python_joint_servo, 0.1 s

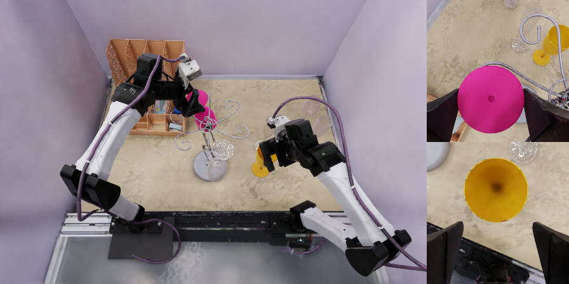R joints 25 54 59 -59 -1 -1, 197 -211 196, 53 25 -81, 43 -90 0, 88. L joints -22 89 99 -43 39 23, 341 64 340, 36 -82 -44, -92 -40 0, 75. Camera -161 11 951, 49 0 -87, 0 -100 0
right.servo_j([0.428, 0.935, 1.023, -1.030, -0.011, -0.011])
right.gripper.move(0.088)
left.servo_j([-0.382, 1.547, 1.720, -0.759, 0.679, 0.395])
left.gripper.move(0.075)

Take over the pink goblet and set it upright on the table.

right.gripper.move(0.089)
left.servo_j([-0.371, 1.509, 1.729, -0.679, 0.671, 0.396])
left.gripper.move(0.034)
